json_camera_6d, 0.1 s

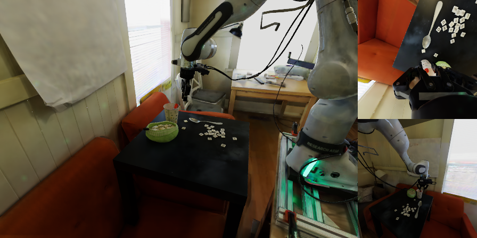R 32 -118 997, -8 89 45, 16 46 -87, 36. Camera 518, 0 -88 -47
{"arm": {"position": [0.032, -0.118, 0.997], "rotation": [0.984, -0.004, 0.177, 0.159, 0.461, -0.873], "gripper": 0.036}}

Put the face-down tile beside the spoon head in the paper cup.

{"arm": {"position": [0.045, -0.086, 1.012], "rotation": [0.962, 0.014, 0.272, 0.236, 0.456, -0.858], "gripper": 0.036}}
